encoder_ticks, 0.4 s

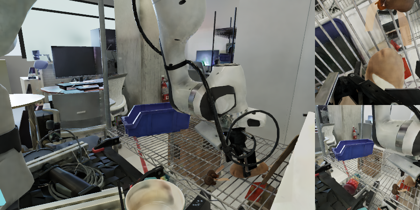R joints -25 45 4 -114 -15 172 13, 612 -208 -6, 23 -7 -97, 35 94 1, 83. Camera 73 -496 352, 57 78 -25, 80 -59 0
1766,2558,2094,752,1878,4009,2193,83

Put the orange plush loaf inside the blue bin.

1770,2579,2089,784,1877,3999,2192,30
